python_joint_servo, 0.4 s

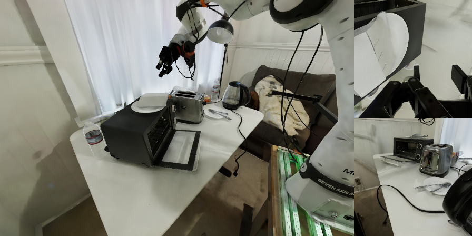R joints -29 32 11 -74 47 87 -37, 675 -36 374, 3 83 -56, -23 55 80, 50. Camera 261 462 502, 46 -73 -52, -84 -54 1
arm.servo_j([-0.508, 0.564, 0.185, -1.296, 0.813, 1.524, -0.644])
arm.gripper.move(0.050)

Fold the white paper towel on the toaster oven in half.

arm.servo_j([-0.500, 0.568, 0.180, -1.289, 0.812, 1.528, -0.641])
